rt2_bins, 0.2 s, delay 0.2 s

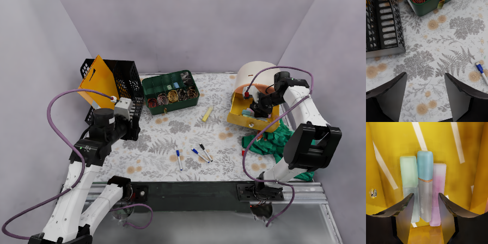R 347 -318 144, 27 40 -87, 94 -32 14, 36. L 228 250 221, 78 -21 -59, -26 -97 0, 57. Camera -129 24 849, 52 2 -86, 0 -100 -2

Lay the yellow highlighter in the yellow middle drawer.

0 128 128 129 128 128 128 149 128 128 128 128 128 128 93
